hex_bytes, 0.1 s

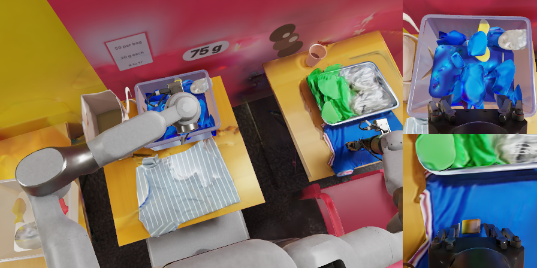R 648 1235 351, -4 96 27, 98 -2 19, 45. L -75 1004 379, -8 96 28, 96 0 28, 76. Camera 1256, 0 95 31, 100 0 0

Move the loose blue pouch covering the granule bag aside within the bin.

8017F980080080080079E8007FA7FF800800800235
